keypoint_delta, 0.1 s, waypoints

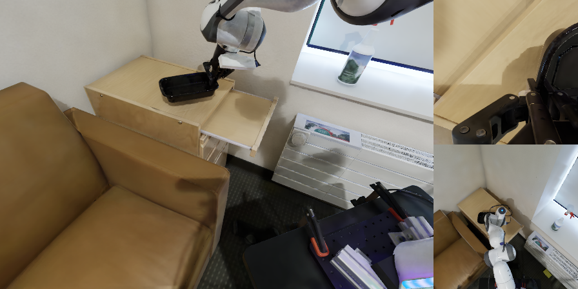R 12 428 788, -28 95 17, -91 -20 -38, 10. Camera 504, 5 71 71, 100 -6 0

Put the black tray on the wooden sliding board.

R597500520471498464501502456
